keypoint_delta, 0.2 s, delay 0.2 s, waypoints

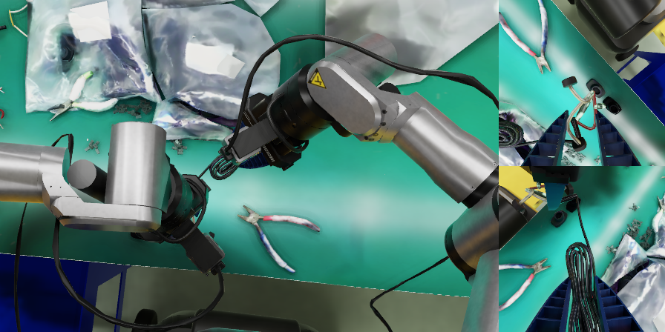R -16 903 181, -53 82 -22, -53 -11 84, 30. L -107 903 70, 9 99 -10, -73 0 -68, 34. Camera 1040, 0 98 17, 100 0 0

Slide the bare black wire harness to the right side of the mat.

R500501500483496525514503476 L500500500485499484516500513
